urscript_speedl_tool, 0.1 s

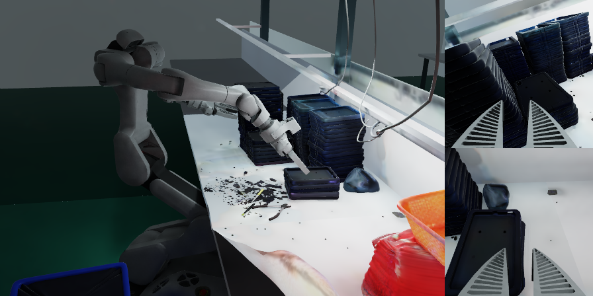R 323 700 1684, 64 76 6, 10 0 -100, 41. L 59 618 2187, 92 36 13, 2 31 -95, 41. Camera 841, 0 34 94, 100 0 0

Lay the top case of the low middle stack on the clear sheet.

speedl(in_tool([0.000, -0.003, 0.086, 0.00, 0.00, 0.00]), a=5) # right
rq_move(166) # right
speedl(in_tool([0.000, 0.000, 0.000, 0.00, 0.00, 0.00]), a=5) # left
rq_move(166) # left
